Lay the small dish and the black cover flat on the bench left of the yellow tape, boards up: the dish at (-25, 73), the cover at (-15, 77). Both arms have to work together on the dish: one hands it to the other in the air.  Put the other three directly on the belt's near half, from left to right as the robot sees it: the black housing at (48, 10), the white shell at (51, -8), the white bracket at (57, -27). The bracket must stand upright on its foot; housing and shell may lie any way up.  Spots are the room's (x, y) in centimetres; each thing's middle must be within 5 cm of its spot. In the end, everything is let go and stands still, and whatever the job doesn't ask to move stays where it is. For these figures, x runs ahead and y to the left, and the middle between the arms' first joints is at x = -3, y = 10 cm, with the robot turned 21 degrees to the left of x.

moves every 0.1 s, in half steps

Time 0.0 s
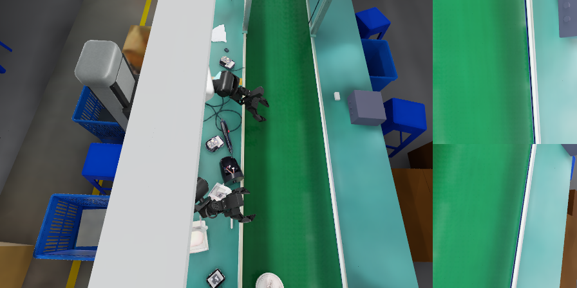C567 R551775287580558516520500402093e433766307 L588810423579558480476499403092e456769450

R489500489500500503500
R479498476499500506500
R466498458497502510500
R457496450497502512500
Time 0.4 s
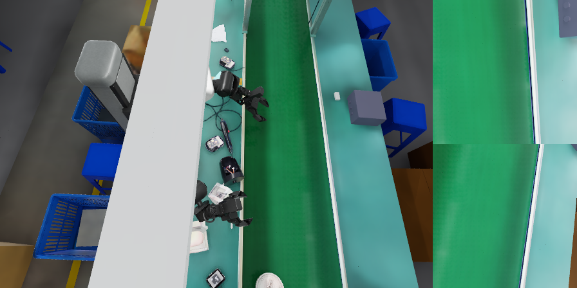C567 R547775282577561516519501402093e433765304 L588810423579558480476499403092e456769450

R449494446495502514500e476474443
R449494446495502514500
R444496447495502514500
R444496450495502514500
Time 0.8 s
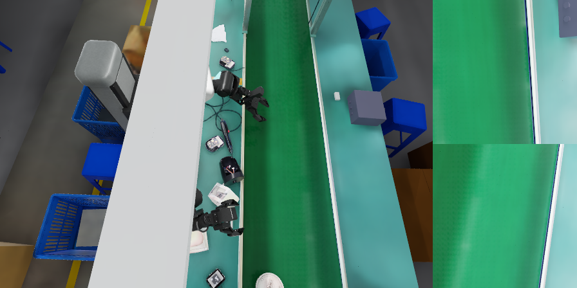C567 R537774272571569514519501402093e428760294 L588810423579558480476499403092e456769450

R440498451497502515500
R439498453497502515500
R436498456497502515500
R436498459497502515500
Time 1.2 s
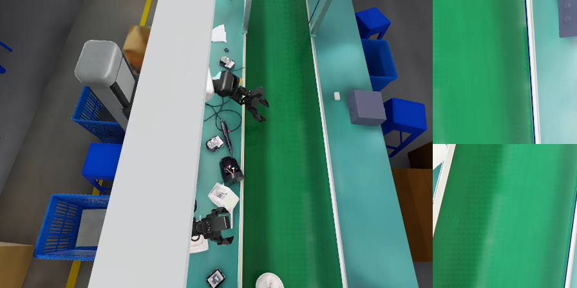C567 R523773263563577512518501402093e420752287 L588810423579558480476499403092e456769450

R435498461495502516500
R433496465497502515500
R430496468497502515500
R430498468497502515500
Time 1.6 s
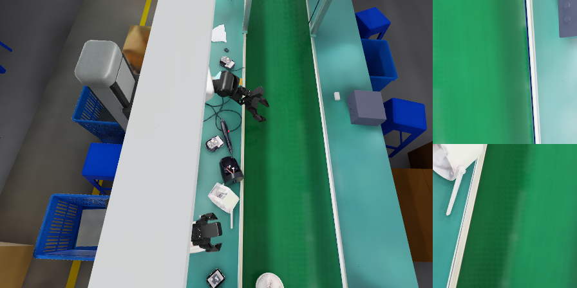C567 R509773256554583509517500401093e412745285 L588810423579558480476499403092e456769450

R430498471497502515500
R428496475498502517500
R426496479498502517500
R427496480497502515500
